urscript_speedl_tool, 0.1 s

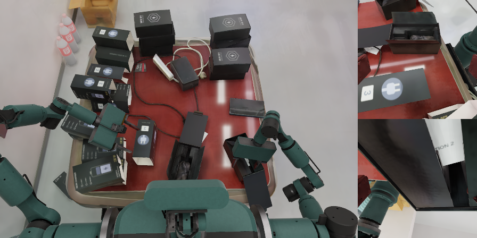R 266 1106 342, -21 91 -36, 98 19 -9, 85. L -183 935 394, 74 64 -19, -25 0 -97, 86. Camera 1183, -1 89 46, 100 1 0

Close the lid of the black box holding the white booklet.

speedl(in_tool([0.001, -0.003, -0.049, 0.02, 0.01, -0.03]), a=5) # right
rq_move(0) # right
speedl(in_tool([0.000, 0.000, 0.000, 0.00, 0.00, 0.00]), a=5) # left
rq_move(1) # left
